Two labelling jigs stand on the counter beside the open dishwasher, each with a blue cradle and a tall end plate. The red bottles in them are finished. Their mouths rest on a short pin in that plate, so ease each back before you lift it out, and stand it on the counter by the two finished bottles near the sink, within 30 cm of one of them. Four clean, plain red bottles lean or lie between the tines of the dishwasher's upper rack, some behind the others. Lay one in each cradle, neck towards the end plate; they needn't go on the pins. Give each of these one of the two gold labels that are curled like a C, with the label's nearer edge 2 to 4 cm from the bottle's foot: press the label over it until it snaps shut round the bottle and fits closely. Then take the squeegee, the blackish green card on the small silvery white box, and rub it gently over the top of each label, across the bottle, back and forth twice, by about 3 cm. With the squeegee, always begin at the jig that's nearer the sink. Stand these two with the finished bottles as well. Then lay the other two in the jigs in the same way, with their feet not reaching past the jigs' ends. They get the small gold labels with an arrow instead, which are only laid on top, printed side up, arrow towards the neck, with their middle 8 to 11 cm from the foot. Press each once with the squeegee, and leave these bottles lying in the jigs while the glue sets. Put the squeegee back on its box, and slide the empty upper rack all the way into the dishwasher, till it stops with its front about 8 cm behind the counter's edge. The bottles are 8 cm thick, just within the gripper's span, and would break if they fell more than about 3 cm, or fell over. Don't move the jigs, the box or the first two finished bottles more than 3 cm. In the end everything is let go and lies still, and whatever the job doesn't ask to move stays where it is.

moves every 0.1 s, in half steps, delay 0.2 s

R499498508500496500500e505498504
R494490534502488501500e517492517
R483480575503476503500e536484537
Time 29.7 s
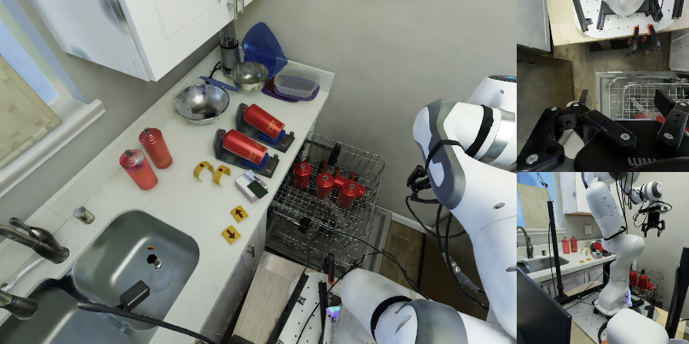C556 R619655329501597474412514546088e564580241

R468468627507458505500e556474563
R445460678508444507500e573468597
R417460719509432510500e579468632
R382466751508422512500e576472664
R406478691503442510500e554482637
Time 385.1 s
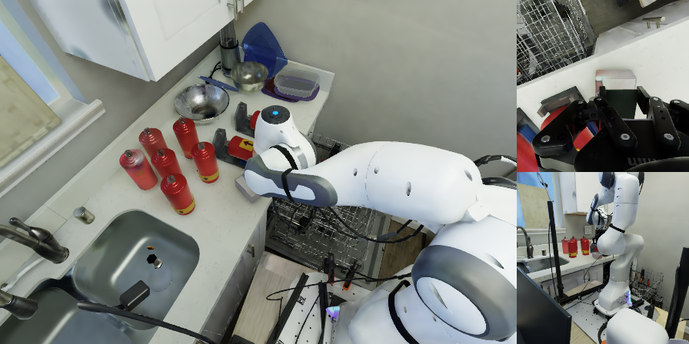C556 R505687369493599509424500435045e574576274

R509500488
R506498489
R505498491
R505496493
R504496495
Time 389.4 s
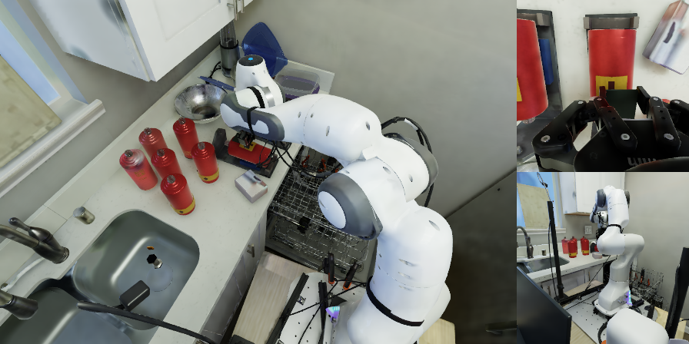C556 R494685413496600503456502410045e554592309

R496520522
R496520522
R497518520
R497520520
R498518518
R497514514
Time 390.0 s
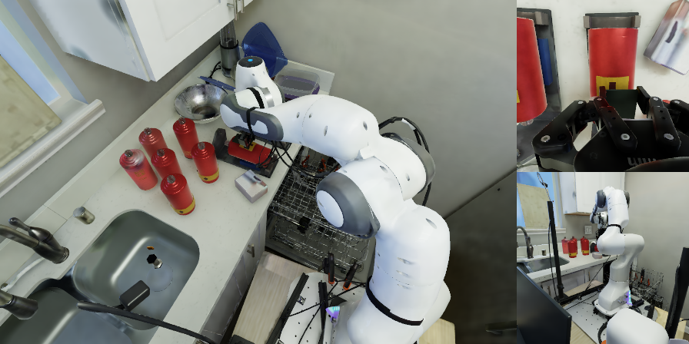C556 R494686414496600503456501410045e553593310

R497508508
R497500503
R497496497
R500494496
R502496494
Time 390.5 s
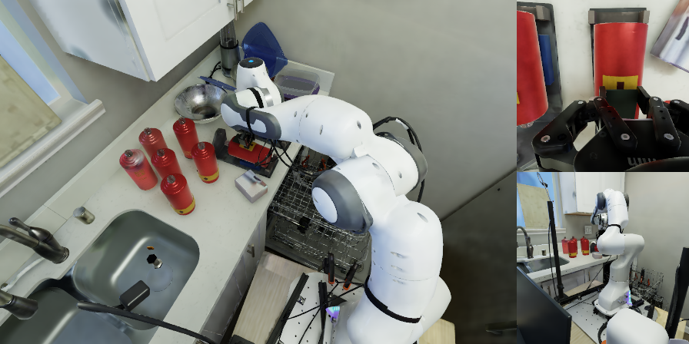C556 R494689417496600502456500410045e552595313

R504498495
R504498495
R504498495
R504498495
R504498495
R504498495
R503504497
R503508497
R503514497
R503520497
R503524497
R503528499
R501524503
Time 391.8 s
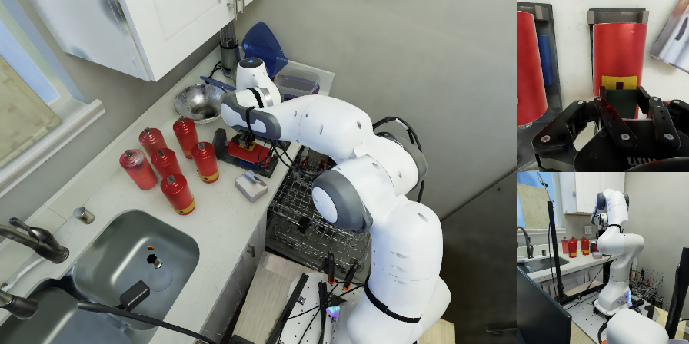C556 R494689416496600502456500410045e552596313

R500518506
R500518506
R498518506
R498518506
R498518506
R498518506
R499516504
R501516503
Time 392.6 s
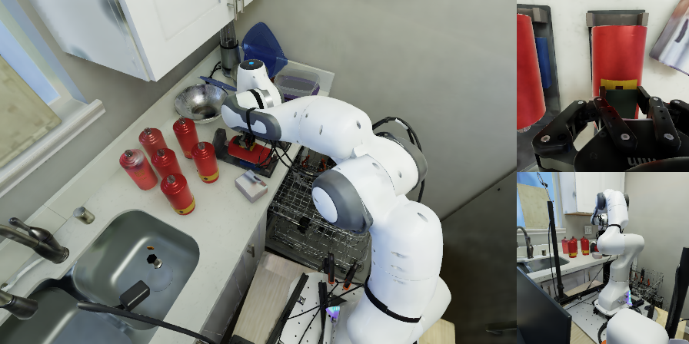C556 R494690416496600501456499410045e552596313

R502514501
R502514501
R502514501
R502514501
R502514501
R502512501
R502512501
R502512501
R502512501
R502512501
R502496501
R502480501
R502462501
R502446501
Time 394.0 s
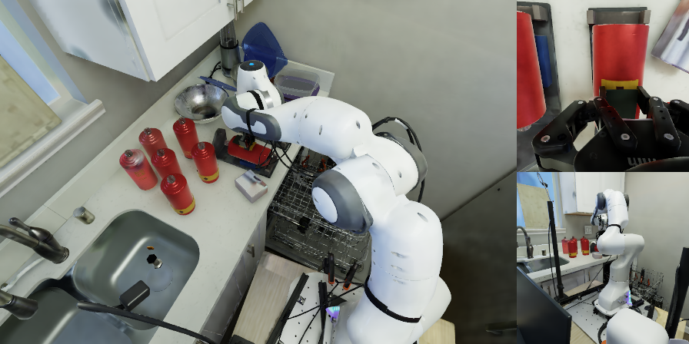C556 R494691416495600502456500410045e552596313

R502430501
R503418499
R518432521
R532452546499502502490
R543472567
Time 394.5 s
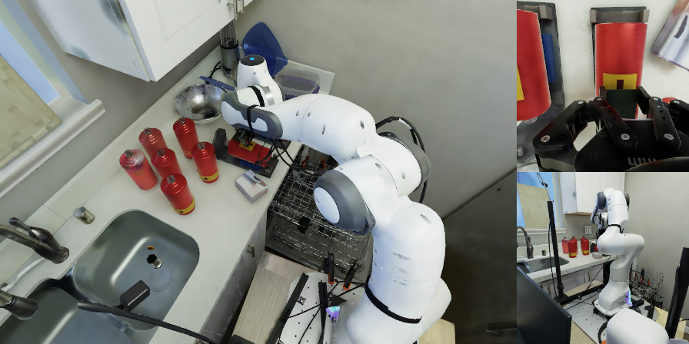C556 R494685417495600503456501410045e553595313

R547488581500504504490
R544496589500504504490
R537498590500504506490
R536496594500502506490
R535496596500502504490
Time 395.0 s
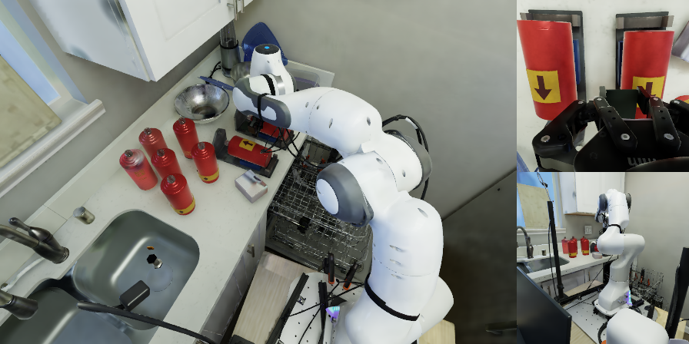C556 R502683427492600505454501411045e555597316

R534494592500502504490
R520492567
R515490559499500502490
R511490551499500502490
R511488547
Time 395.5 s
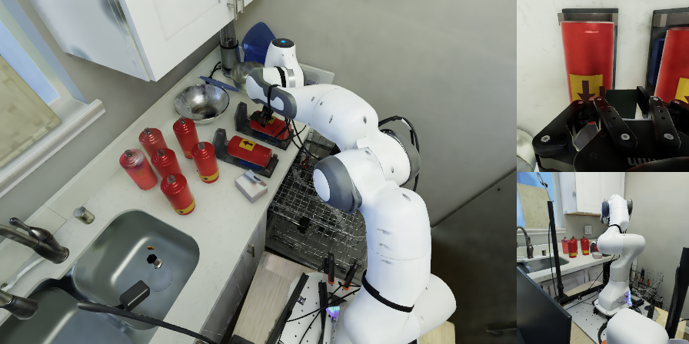C556 R511686443488599508451501413045e557605325

R512488543499500502490
R510488538
R508488531
R504488523
R500492517
